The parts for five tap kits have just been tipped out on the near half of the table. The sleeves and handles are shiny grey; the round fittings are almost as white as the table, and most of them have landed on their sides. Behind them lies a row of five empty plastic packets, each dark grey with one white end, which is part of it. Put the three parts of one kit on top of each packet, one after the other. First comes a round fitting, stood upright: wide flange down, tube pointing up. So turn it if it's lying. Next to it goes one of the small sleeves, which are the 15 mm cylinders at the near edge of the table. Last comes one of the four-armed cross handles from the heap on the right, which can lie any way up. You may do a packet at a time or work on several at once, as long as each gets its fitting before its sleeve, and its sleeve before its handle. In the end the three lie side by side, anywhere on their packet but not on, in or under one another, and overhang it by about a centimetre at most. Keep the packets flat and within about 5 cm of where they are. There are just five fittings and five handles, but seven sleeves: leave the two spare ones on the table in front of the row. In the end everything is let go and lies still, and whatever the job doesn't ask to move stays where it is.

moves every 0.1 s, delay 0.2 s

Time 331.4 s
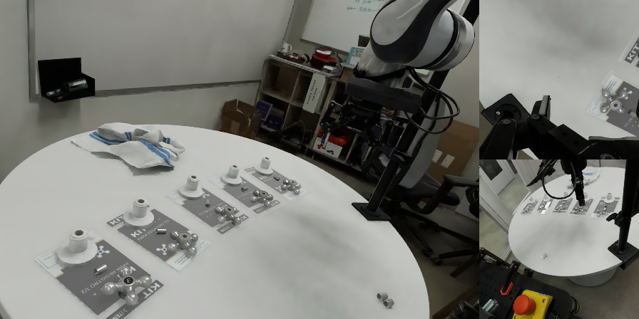C524 R574561418500600500403500526087e612418339

hold
hold
hold
hold
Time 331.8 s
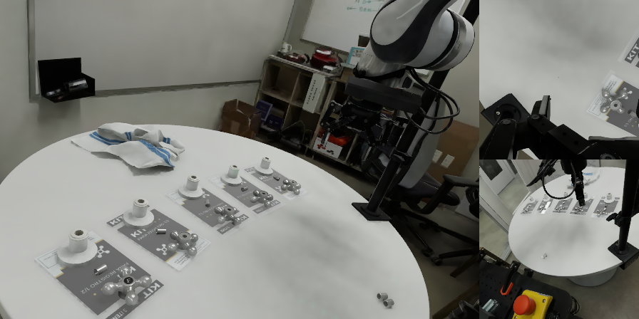C524 R574561418500600500403500526087e612418339

hold
hold
hold
hold
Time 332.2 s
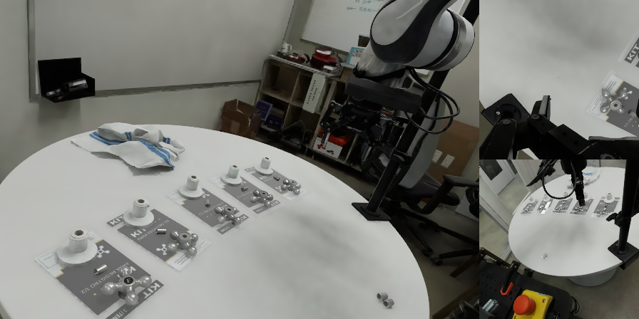C524 R574561418500600500403500526087e612418339

done
